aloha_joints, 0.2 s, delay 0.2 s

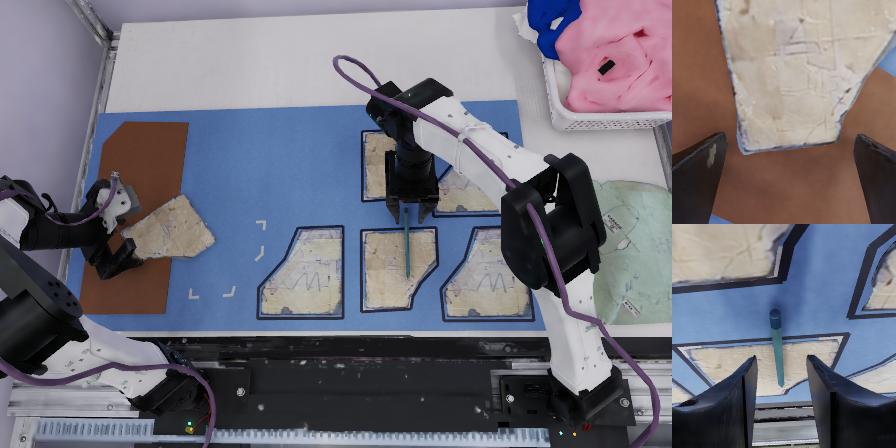R joints 34 131 109 -75 -3 34, 307 -63 36, -13 -1 -99, 0 -100 1, 34. L joints 43 102 64 -58 36 104, 257 450 33, 31 -49 -81, -85 -52 -1, 88. Camera 4 6 849, 33 7 -94, 3 -100 -7
[0.746, 1.781, 1.113, -1.019, 0.623, 1.812, 0.99, 0.601, 2.293, 1.910, -1.301, -0.045, 0.591, 0.38]

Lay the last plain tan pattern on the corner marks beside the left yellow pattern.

[0.742, 1.801, 1.103, -0.995, 0.613, 1.804, 1.00, 0.602, 2.305, 1.889, -1.267, -0.045, 0.592, 0.27]
